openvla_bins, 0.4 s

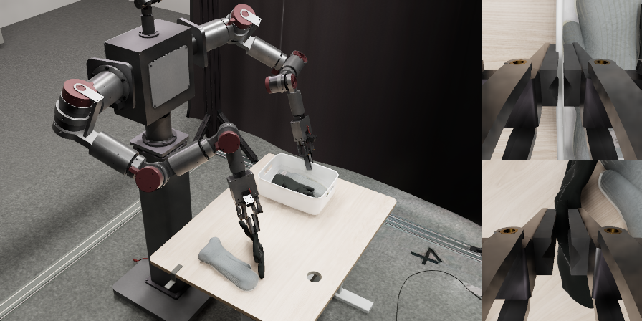R 45 226 1795, 24 90 37, -92 33 -19, 9. L 276 20 2148, 24 92 32, -52 40 -75, 3. Camera 1317, 0 -83 -56

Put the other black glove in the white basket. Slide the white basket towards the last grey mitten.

141 55 104 139 112 91 0 96 170 67 128 129 130 0
